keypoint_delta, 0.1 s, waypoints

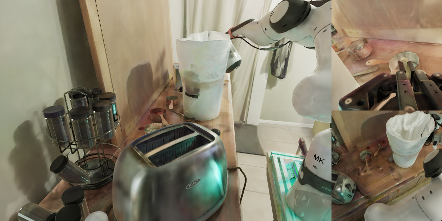R 71 361 1002, -84 32 -45, -33 35 87, 8. Camera 426, -1 43 90, 100 2 0

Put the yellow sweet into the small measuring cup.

R476490494502507502507502487
